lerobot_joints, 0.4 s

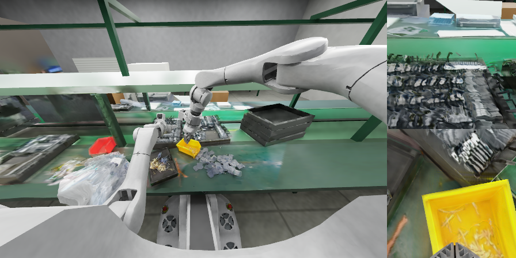R joints 18 -12 -112 -71 118 -58 -9, 326 60 110, 20 23 -95, 75 -66 0, 0. L joints 68 -1 1 -101 0 54 0, 514 206 121, 90 -3 -44, -3 -100 2, 119. Base. Camera -234 24 570, 84 -1 -54, -3 -100 -2
{"right_j1.pos": 18.2, "right_j2.pos": -11.9, "right_j3.pos": -112.4, "right_j4.pos": -70.6, "right_j5.pos": 117.6, "right_j6.pos": -57.8, "right_j7.pos": -9.2, "right_grip.pos": 0, "left_j1.pos": 67.8, "left_j2.pos": -0.9, "left_j3.pos": 1.0, "left_j4.pos": -101.2, "left_j5.pos": -0.2, "left_j6.pos": 53.8, "left_j7.pos": -0.4, "left_grip.pos": 99, "forward.pos": 0.0, "left.pos": 0.0, "turn_left.pos": 0.0}

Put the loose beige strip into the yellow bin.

{"right_j1.pos": 14.4, "right_j2.pos": -8.3, "right_j3.pos": -114.4, "right_j4.pos": -61.8, "right_j5.pos": 108.5, "right_j6.pos": -55.0, "right_j7.pos": 0.8, "right_grip.pos": 0, "left_j1.pos": 67.8, "left_j2.pos": -0.9, "left_j3.pos": 1.0, "left_j4.pos": -101.2, "left_j5.pos": -0.2, "left_j6.pos": 53.8, "left_j7.pos": -0.4, "left_grip.pos": 99, "forward.pos": 0.0, "left.pos": -0.1, "turn_left.pos": 0.0}
